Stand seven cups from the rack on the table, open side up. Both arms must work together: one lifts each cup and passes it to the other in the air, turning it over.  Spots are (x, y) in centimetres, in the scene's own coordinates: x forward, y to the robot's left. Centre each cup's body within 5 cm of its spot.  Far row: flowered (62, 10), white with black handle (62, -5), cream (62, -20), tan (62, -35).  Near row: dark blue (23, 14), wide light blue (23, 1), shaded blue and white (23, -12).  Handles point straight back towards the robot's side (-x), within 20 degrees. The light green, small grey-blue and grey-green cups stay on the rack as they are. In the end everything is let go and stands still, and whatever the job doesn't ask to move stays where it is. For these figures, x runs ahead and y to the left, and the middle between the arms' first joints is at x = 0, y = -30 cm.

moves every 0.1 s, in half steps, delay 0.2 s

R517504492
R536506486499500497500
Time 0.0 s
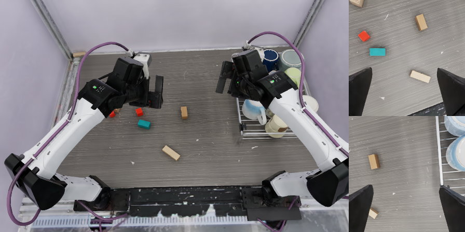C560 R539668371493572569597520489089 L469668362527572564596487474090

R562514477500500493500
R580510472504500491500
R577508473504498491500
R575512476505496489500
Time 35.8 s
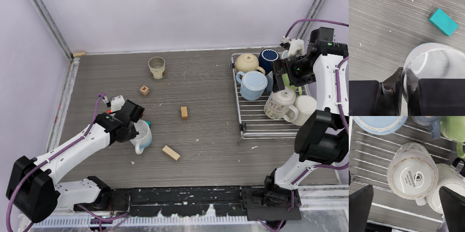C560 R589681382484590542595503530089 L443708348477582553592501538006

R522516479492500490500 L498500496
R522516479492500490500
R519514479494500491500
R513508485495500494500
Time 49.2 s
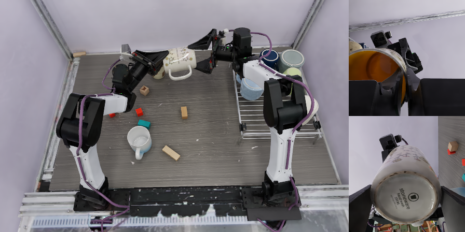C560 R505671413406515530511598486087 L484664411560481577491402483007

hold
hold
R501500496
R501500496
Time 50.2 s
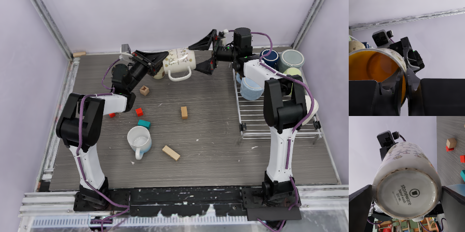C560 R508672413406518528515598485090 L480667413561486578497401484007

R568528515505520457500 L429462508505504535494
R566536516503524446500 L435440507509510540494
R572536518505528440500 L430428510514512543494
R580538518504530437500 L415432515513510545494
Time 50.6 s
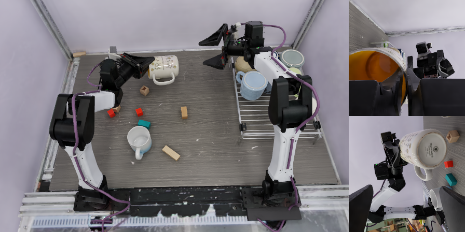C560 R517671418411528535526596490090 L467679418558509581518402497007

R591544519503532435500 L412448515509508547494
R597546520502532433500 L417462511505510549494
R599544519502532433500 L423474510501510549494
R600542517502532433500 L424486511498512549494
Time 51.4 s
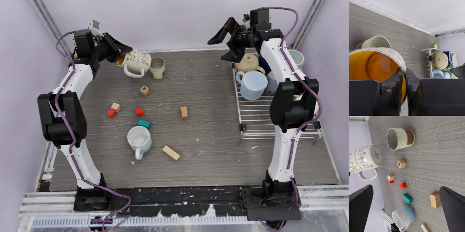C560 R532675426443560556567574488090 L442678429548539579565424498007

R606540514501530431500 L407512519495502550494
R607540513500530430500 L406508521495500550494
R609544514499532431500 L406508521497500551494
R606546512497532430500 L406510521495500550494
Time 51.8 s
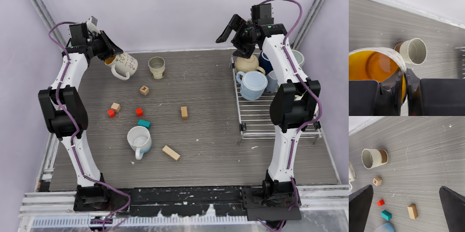C560 R543675430467568566581556484090 L429685434536555575583444502007

R601550511497532430500 L403512521495500550494
R599552512497530430500 L403514521497498551494
R597554510496530432500 L403514518497498551494
R582550508495524443500 L423500510498496538494
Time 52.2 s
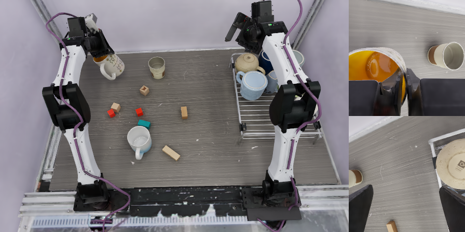C560 R553675433493570571590535475090 L418691439521567572595468503007

R576554509493522449500 L433496513500498532494
R570556507494520455500 L442492511505496525494
R567560505493520457500 L445490516506498523494
R562564501491518460500 L448490516508496520494
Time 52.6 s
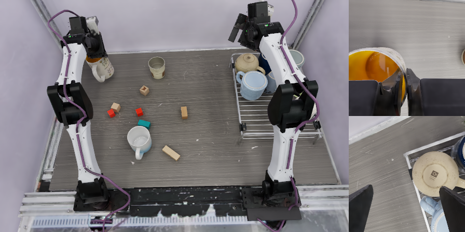C560 R560677435511567573593519469090 L410697440508573568599486503007

R551562496489516466500 L457480517510496514494
R543566493488514472500 L464478514510496510494
R538568490487512477500 L470472516513496506494
R536572490486510478500 L470472519514498505494
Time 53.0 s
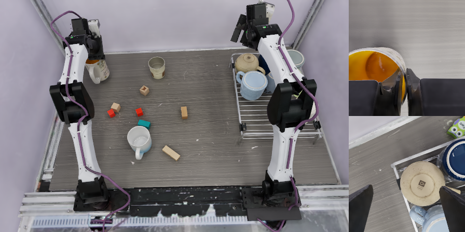C560 R564678437520564574593511465090 L406702441502576565600495503007

R534572489486510478500 L472474520515498503494
R536570490487510479500 L473476522515498503494
R535570488487510479500 L474476524515496503494
R533566486486510481500 L474472521515496503494
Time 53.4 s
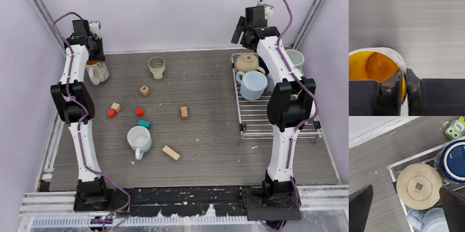C560 R565681437522563574593509464090 L405704441501576565600497502007

R533558486486510481500 L475468519516496501494
R531550487488510482500 L478460519517496500494
R532550485488508482500 L478458519517496500494
R530552484485508483500 L479458517516496498494
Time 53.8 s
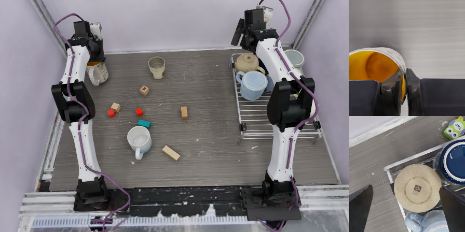C560 R565683438523563574593508464090 L405706442500576565600498503007

R530554481485508483500 L478460514514496500494
R528546483486508485500 L481462514513496499494
R522532486491508489500 L483464510513498499494
R514516493495506494500 L493468507510498500494
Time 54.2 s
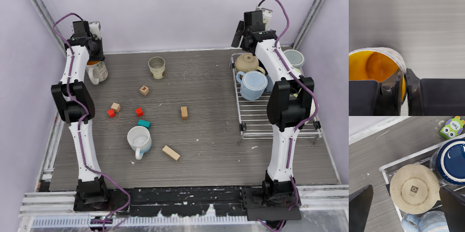C560 R567687437527565571593503462090 L403705443499575566600498504007

R511504495 L499472504507500500494
R504498498 L507476500
L508478498
L508478498
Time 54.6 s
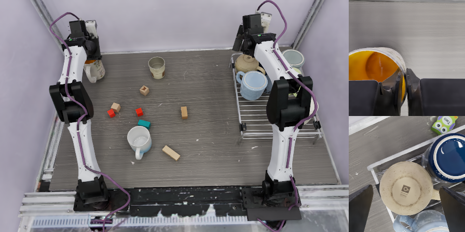C560 R569689436531565570592499460090 L401704444498573568600499505007

L508480498
L507482497
R499496502 L504488498
R498494503 L502496497
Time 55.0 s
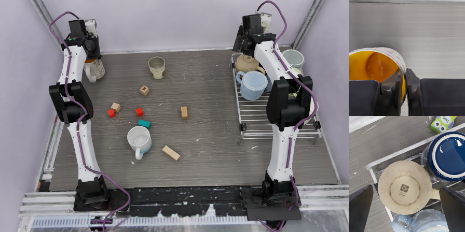C560 R569690435531566569592498460090 L401702444498572569600499505007

R498492503 L502504497
R499492504 L502508497
R499492504 L502506497
R499492504 L501506498
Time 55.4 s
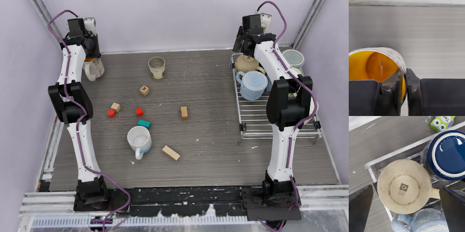C560 R569690435531566568592498460090 L401700444497572570600499505007

R498496503 L500504500
L502504501
hold
hold
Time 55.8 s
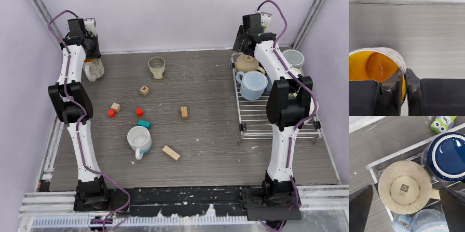C560 R569689436531565569592498460090 L401701444498572569600499505007

hold
R497510501 L502508501498500499494
R494518501 L502514501496500499494
R496532499 L503524499
R496544499 L503536499
R497546498 L502546497
R497544498 L502552497
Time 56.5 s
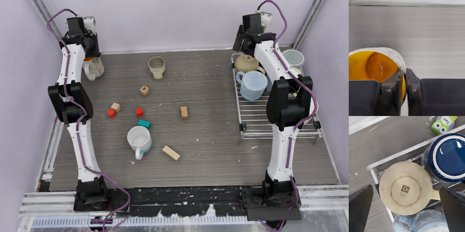C560 R569691436531565569592499460090 L401699444498571570600499505007

R496534502 L502550497
R497536501 L503544499
R496536499 L503536502
R496536499 L503532502
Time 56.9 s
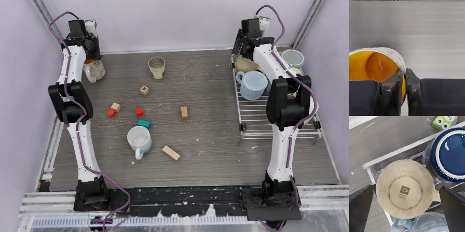C560 R569694436531565569592499460090 L401703443498573568600498505007

R497536498 L504530501
R497534498 L503530499
R498532496 L504526498
R497528498 L503516499
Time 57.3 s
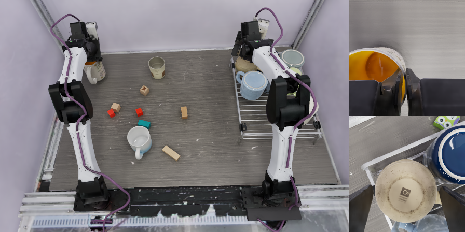C560 R569697436531565569592499460090 L401706443498574568600498505007

R498524496 L503512502
R498522496 L504510501
R496522495 L503510499
R497522493 L504510498
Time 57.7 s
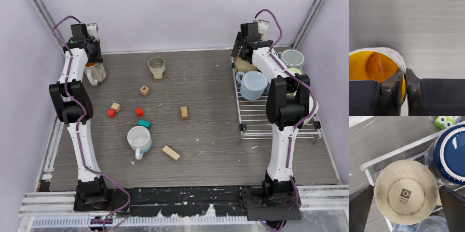C560 R569698436531565570592499460090 L401707443498573568600498505007

R497522493 L504508498
R497520493 L504506498
R497510498 L503506499
R499506497 L503506499
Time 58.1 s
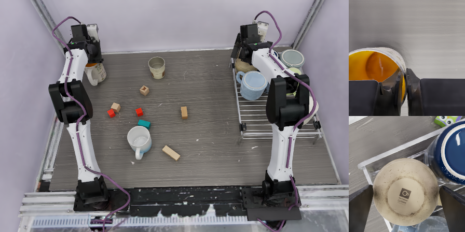C560 R569700436531565569592499460090 L401708443498573568600498505007

R499504497 L503506499
R499504497 L501506498
R499504497 L498506499
R499504497 L497506498
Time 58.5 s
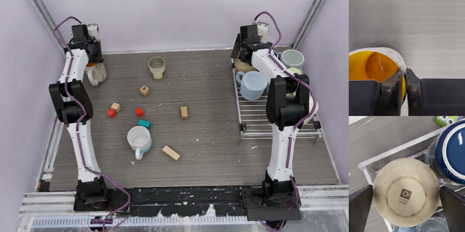C560 R569700436531565570592499460090 L402708443498573568600498504007

R499504497 L497506498
R499504497 L497506498
R499504497 L497506498
R499504497 L497506498
R499504497 L497506498
R499504497 L497506498
R499504497 L497504498
R499504497 L498504499
R499504497 L498504499
R499504497 L498504499
R499504497 L498504499
R499504497 L498504499
R499502497 L501504498
R499504497498500499460 L501504498498500499536
R499502497498498499460 L501504498498500499536
R499502497498500499460 L499504497498500499531
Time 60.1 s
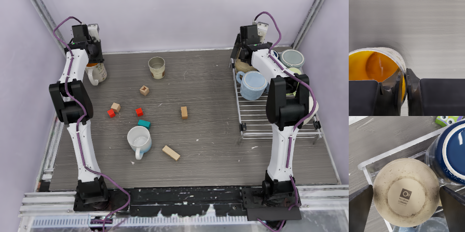C560 R569700436531565570592499460089 L402708443498573569600499505011

L501504498
R499502497 L501504498
R499502497 L501504498
L501504498
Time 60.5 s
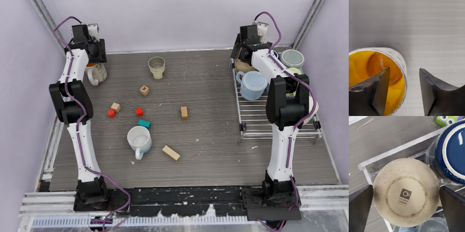C560 R569700436531565570592499460089 L402708444498573569600499505042

L501504498
R499502497 L501504498
R502484497 L503492492
R504466498 L503482485
R508426498 L503454471
R510386500 L502424458
R502348508504498501490 L511392445506502495500
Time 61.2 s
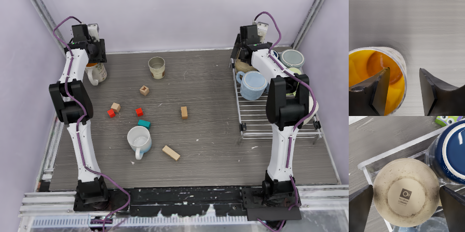C560 R569700435531567568592498460089 L402708443498574568600498505042

R501356520515498503490 L512410455506502495500
R493340522520500506490 L517418446507504490500
R478358514522498517490 L538442444511506481500
R461360515526498530490 L562462431513508470500
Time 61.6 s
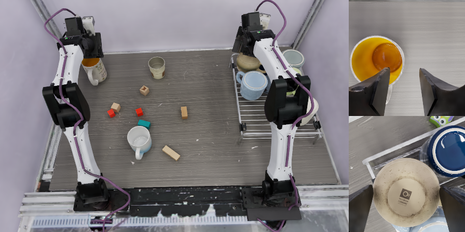C560 R569688434531570564592496460089 L403689438499568573600498504042

R453372512531498540490 L576462435520510467500
R453384512532498546490 L583444457530510467500
R459392513531500543490 L575444479532508471500
R460380516536500546490 L582458479530510470500
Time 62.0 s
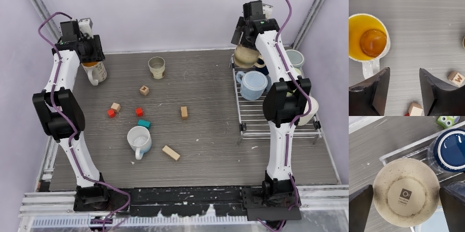C560 R563680434522573565592507461089 L410684425508565575599486501042

R460364516539500549490 L590470474527512470500
R463356518542500548490 L584478473524510473500
R478356519542502538490 L561478486519508479500
R489356519542502527490 L536480500516506487500
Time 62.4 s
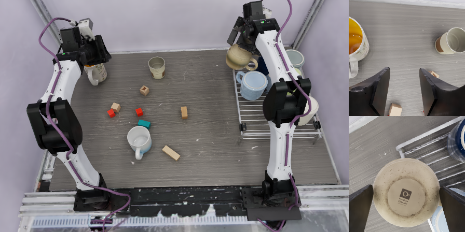C560 R557681433509576564590522461089 L421679420518554582597474496042

R486348517542502531490 L543484493517506482500
R490354518542502527490 L538502487510506485500
R495356518542502524490 L535506485506506487500
R499358519542502517490 L524496497507506493500
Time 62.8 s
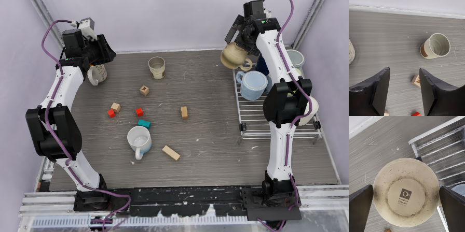C560 R554680433502576565587530461089 L426676419522547586595469493042

R490350518542502527490 L541490487512506489500
R493354517542502527490 L538498483510506490500
R498358518542502524490 L535500485507506490500
R493352517544502525490 L534486489511506491500
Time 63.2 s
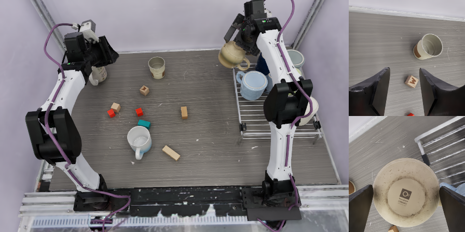C560 R552678433499576565585535461089 L430675417525543587593465491042

R499356519543502522490 L522492493508502491500
R488352518543502532490 L543494476512506486500
R492358519541502528490 L540492481511506488500
R483350515542500538490 L556486471514506483500
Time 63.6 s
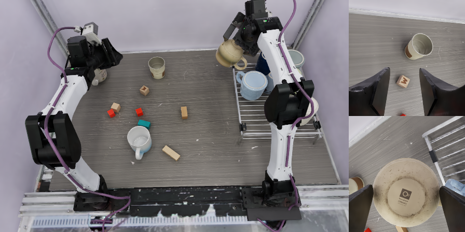C560 R550676432495575566583540461089 L433673416527538588592462488042

R489352517542500531490 L541484482513506487500
R495354518542500527490 L528492488508504491500
R496352517542502527490 L526492491510502490500
R499356519542502524490 L519500494506502492500
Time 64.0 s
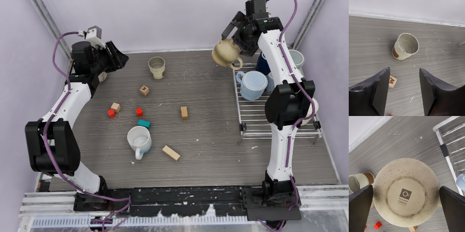C560 R547674431488574566579548461089 L440670412532531590589458483042

R488350514542500534490 L540496477512504486500
R493352514542500531490 L535494480510504490500
R497354515542500527490 L527496485507502493500
R505356518543502519490 L511494498505500496500
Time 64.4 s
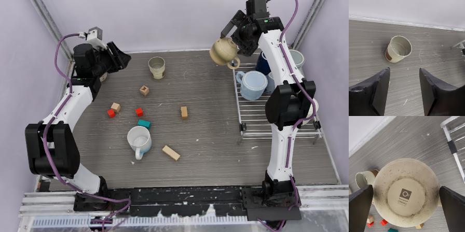C560 R544673431483573566575553461089 L444669410535526590587454480042

R496352517541500528490 L525496488510500490500
R497354515541500528490 L523502487507500490500
R500356514541500525490 L521504487505500493500
R497352512541500528490 L521494490508500491500
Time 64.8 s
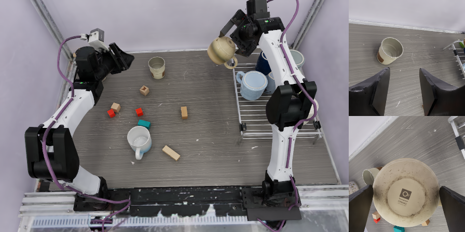C560 R543672431479572566572557461089 L448668408537522590584452477042

R501354513542500524490 L512498493506498495500
R503356514541500521490 L509504494505498496500
R493350510540500530490 L528496483510500490500
R495352511540500530490 L523500484508498491500
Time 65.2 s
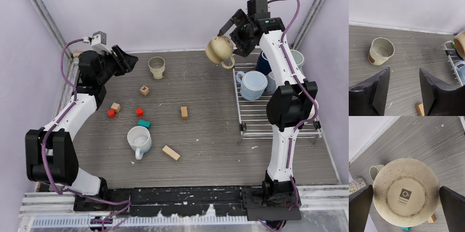C560 R541671430475571566569560461089 L451666407539517590583450474042

R498354511540500527490 L519504486505498493500
R504356512541500521490 L504500498505496496500
R493348507540498530490 L520496489510498490500
R494350508541498528490 L521502487508498491500
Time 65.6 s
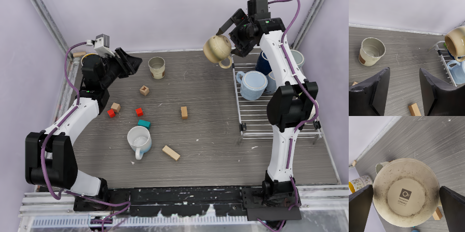C560 R539669430472570566566564460089 L455664404541513590580448471042

R497352508541498525490 L518506488505498493500
R503356509541498521490 L504502498
R499352509541498525490 L509498494506496495500
R500356510539498524490 L509502494503496495500
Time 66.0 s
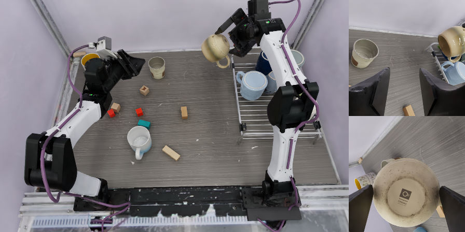C560 R538668429468569565562567460089 L458663403542509590578446468042

R503356509540500523490 L507506493
R492350502539496531490 L525498481510500490500
R493350503540498530490 L520502485507498490500
R497352505540498527490 L518506488505498493500
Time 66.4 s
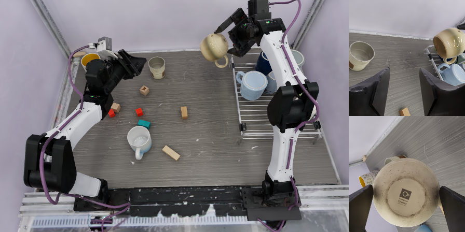C560 R537668429465567565559570460089 L459662402542505590577445467042

R502352508541498521490 L503504499
R506356509541498518490 L493506503
R492350502539496529490 L519500486508498491500
R493350503539496529490 L519502486507498490500
